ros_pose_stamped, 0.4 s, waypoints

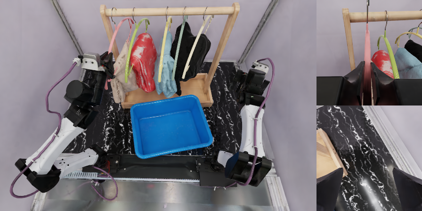R 323 -419 271, 77 -39 -50, -46 -89 0, 88. L 292 191 507, 91 -16 37, -17 -99 -2, 11. Camera -194 -18 972, 50 3 -87, 3 -100 -1
right_pose: {position: {x: 0.3225, y: -0.4185, z: 0.2712}, orientation: {x: 0.843, y: -0.205, z: 0.484, w: 0.116}}
right_gripper: {position: 0.0878}
left_pose: {position: {x: 0.2920, y: 0.1905, z: 0.5068}, orientation: {x: 0.557, y: -0.055, z: 0.826, w: 0.063}}
left_gripper: {position: 0.0114}

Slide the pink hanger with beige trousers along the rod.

right_pose: {position: {x: 0.3226, y: -0.4186, z: 0.2714}, orientation: {x: 0.843, y: -0.205, z: 0.484, w: 0.116}}
left_pose: {position: {x: 0.2905, y: 0.1949, z: 0.5108}, orientation: {x: 0.550, y: -0.045, z: 0.831, w: 0.062}}
left_gripper: {position: 0.0000}
